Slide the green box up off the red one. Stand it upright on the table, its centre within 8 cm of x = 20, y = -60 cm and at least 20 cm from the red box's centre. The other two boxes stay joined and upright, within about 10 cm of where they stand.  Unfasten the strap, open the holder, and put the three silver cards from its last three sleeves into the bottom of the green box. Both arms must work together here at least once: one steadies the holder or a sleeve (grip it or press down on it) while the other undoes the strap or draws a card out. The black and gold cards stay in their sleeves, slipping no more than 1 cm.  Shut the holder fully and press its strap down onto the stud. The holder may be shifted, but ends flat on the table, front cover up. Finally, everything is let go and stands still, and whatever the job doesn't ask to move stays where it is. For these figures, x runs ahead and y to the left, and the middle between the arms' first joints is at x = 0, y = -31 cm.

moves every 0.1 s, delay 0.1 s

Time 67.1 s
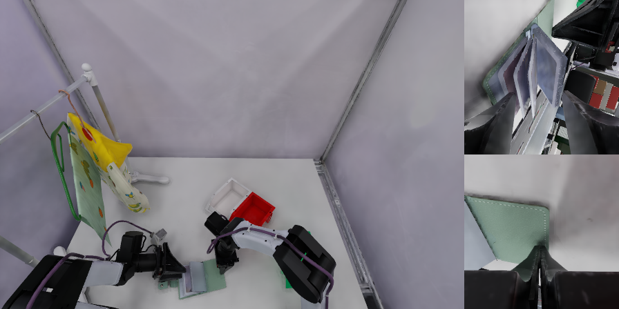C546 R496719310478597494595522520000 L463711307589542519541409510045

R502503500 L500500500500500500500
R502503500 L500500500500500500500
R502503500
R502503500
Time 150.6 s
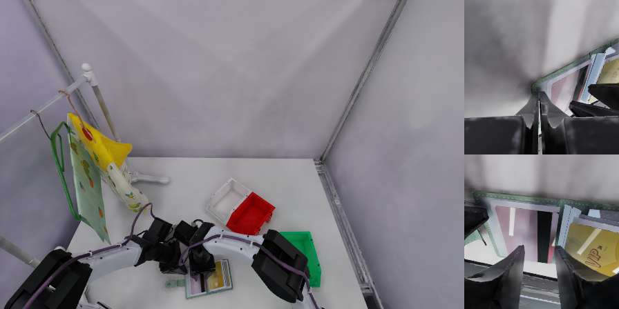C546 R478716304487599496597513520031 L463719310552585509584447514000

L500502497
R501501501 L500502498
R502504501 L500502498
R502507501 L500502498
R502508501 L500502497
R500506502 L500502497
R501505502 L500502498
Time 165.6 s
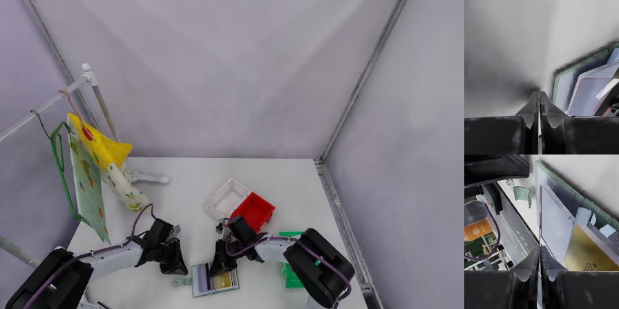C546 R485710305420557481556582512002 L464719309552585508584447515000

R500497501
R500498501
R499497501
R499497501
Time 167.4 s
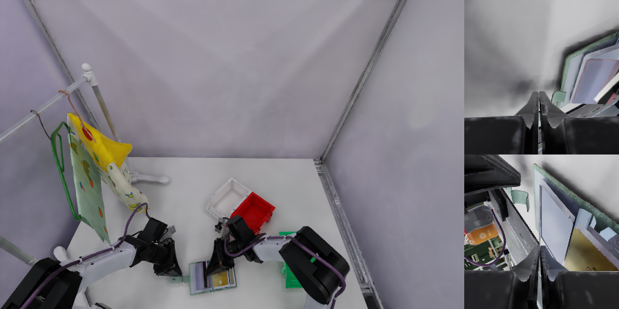C546 R481711306417553483552585509002 L459717307549587507585450515000

R489509492 L504488506502501496500
R491509493 L505488507502500496500
R491510493 L505489507502500496500
R490511492 L505492506502500496500
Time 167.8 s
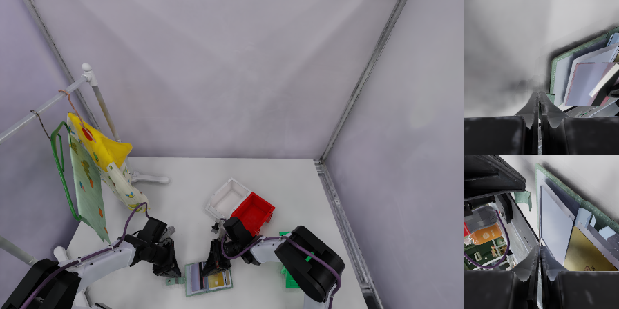C546 R478711306415551483550586509002 L459716307550586506585450515000

R489511492 L503495504
R489511492 L501498502
R491510494 L501499502
R494510495 L500500502
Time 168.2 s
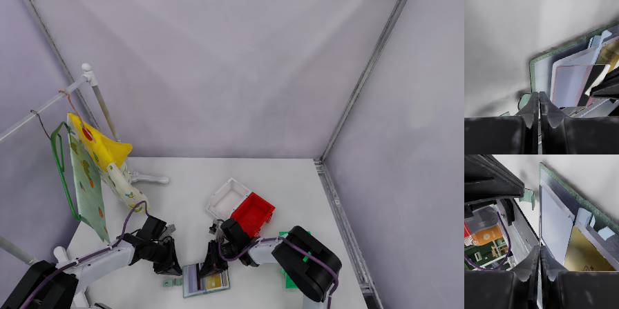C546 R476711304415551483550586509002 L460714307552585506584447514000

R497510496
R497511495 L500501502
R497511495
R497511495
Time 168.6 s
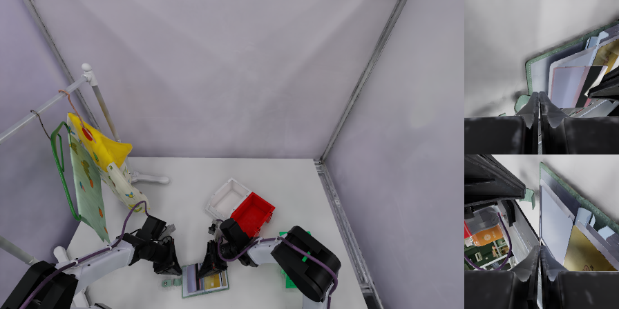C546 R475711305415550483550586509002 L460714308552585507584447515000

R498510496
R500507496
R501504496
R502503497
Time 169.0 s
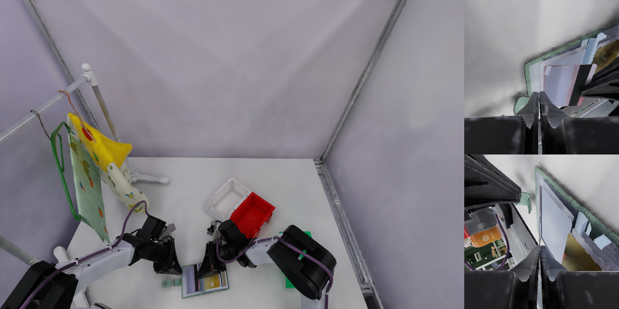C546 R474713304415551483550586509002 L460714308553585507584447514000

R502503497
R502503497
R502503497
R502503497 L503505499500499501500
R502503498 L506508500500497501500
R502503498 L506509499499497501500
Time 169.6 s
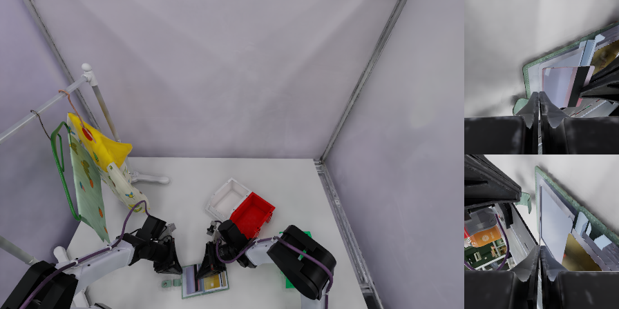C546 R474713304416551483550586510002 L460714309553584509583446513000

R502503498 L504513497498497502500
R502503498 L500515494497497503500
R502502498 L499515493497498503500
R502502498 L498516493498498503500
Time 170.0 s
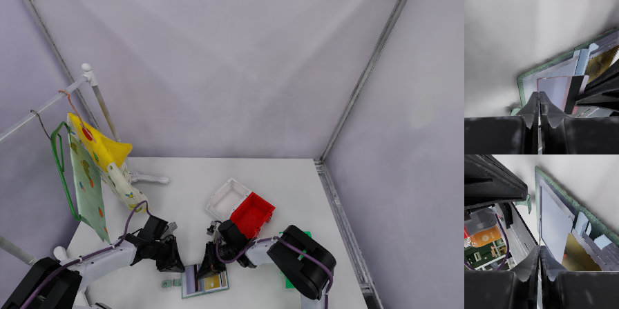C546 R474713304416551483550586510002 L462715310554584510582445515000

R502502498 L498516493498499503500
R502502498 L498515493498499503500
R502502498500500499514 L498512493498499503500
R502502498500500499509 L498510493498499503500
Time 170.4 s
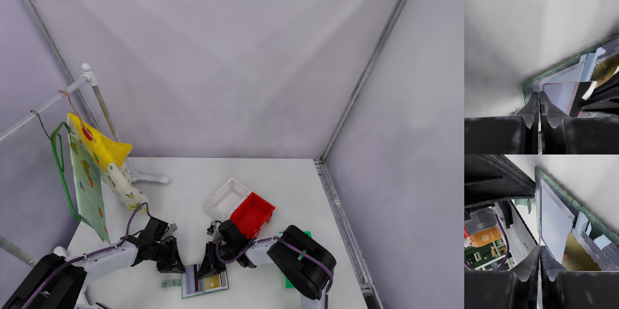C546 R474713304416551483550586509002 L462718310554584510582445515000

R502502498500500499507 L498509492498499503500
R501500502 L497509492497499503500
R500498505 L497509491497499503500
R499497505 L497507492497499503500
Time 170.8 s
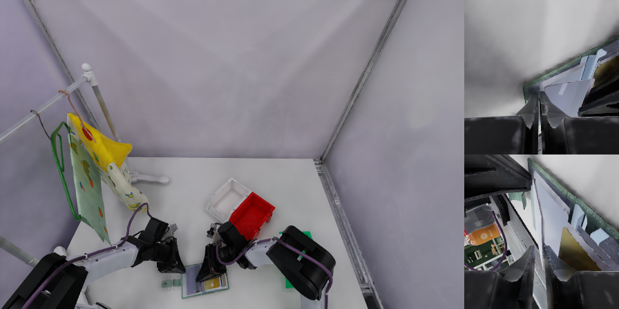C546 R475714302417552481551585509010 L462718310554584511582445515000

R499497505 L497507493497499503500
R499497504 L497507493497500503500
R499497503 L497506493498500503500
R499497502 L497506492498500503500
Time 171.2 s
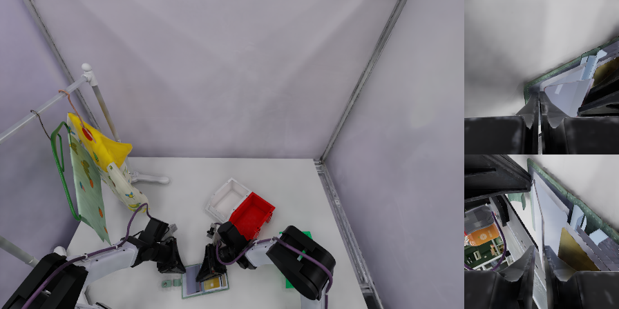C546 R475714302417552482552585509010 L462718310553584511582445516000

R498497502 L497506492498500503500
R499497502 L498506492498501502500
R499497502 L498506492498501502500
R499497502 L498506492498501502500
R498497502 L497506492498501503500
R499497502 L497506493498501503500
R499497502 L497506493498501503500
